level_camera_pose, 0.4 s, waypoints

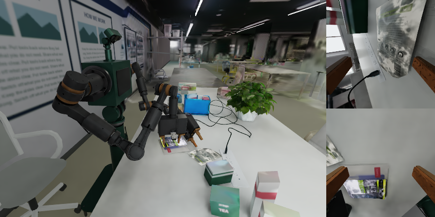R 43 448 721, -2 100 8, -98 -1 -20, 72. L 209 511 822, 44 50 -75, -25 87 43, 72. Camera 567, 0 34 94, 100 0 0
R511612430498600508402499480072 L552628455544550425475587543072

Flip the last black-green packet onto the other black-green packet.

L550618460544550425475587543072
